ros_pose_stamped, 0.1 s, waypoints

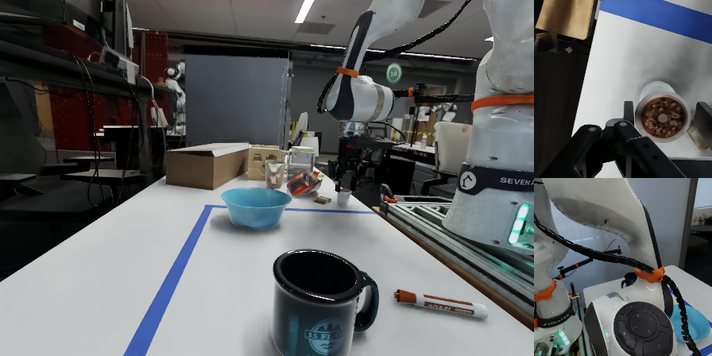R 163 -339 53, 0 1 -100, 97 23 0, 56. Camera 500 466 258, -9 -97 -22, -100 8 6
pose: {position: {x: 0.1627, y: -0.3391, z: 0.0527}, orientation: {x: -0.620, y: -0.785, z: -0.003, w: 0.004}}
gripper: {position: 0.0556}

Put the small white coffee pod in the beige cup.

pose: {position: {x: 0.1638, y: -0.3442, z: 0.0505}, orientation: {x: -0.615, y: -0.788, z: -0.002, w: 0.002}}
gripper: {position: 0.0558}
